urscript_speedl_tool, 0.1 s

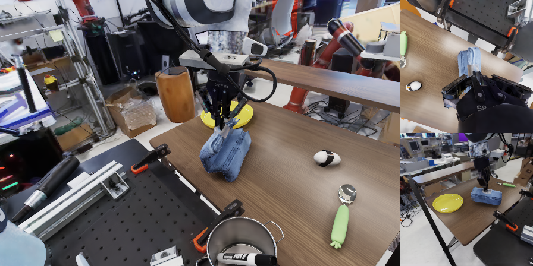R 5 302 494, -20 96 -19, -88 -9 47, 9. Camera 411, -8 54 84, 99 15 0

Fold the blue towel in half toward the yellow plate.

speedl(in_tool([0.000, 0.000, 0.000, 0.00, 0.00, 0.00]), a=5)
rq_move(255)
